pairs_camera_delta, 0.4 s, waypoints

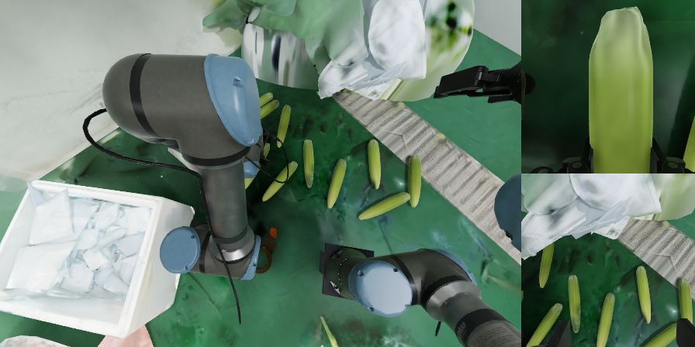R 373 -145 363, 12 -19 97, 99 13 -10, 88. L -15 -55 956, 7 30 95, 88 43 -21, 45. Camera 1003, -8 -30 -95

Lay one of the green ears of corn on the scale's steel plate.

L: position x=-3 y=-11 z=-34 rotation rx=+0.2 ry=+0.0 rz=+0.0 grip=-23
